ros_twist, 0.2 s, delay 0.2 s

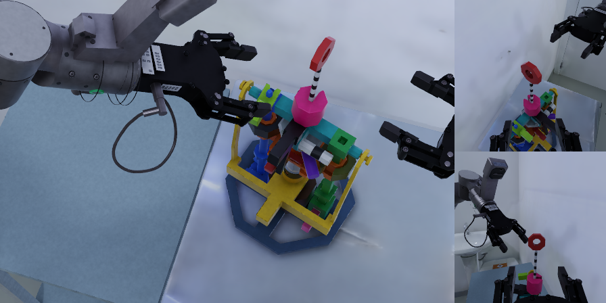R 473 -107 394, 29 96 0, 96 -29 0, 60. L 471 56 368, 40 -76 -52, -88 -47 0, 61. Camera 104 -29 1031, 39 12 -91, 29 -96 0

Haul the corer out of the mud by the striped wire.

right_twist: {linear: {x: 0.003, y: -0.001, z: 0.000}, angular: {x: 0.00, y: 0.00, z: 0.00}}
right_gripper: {position: 0.060}
left_twist: {linear: {x: 0.000, y: 0.000, z: 0.000}, angular: {x: 0.00, y: 0.00, z: 0.00}}
left_gripper: {position: 0.062}
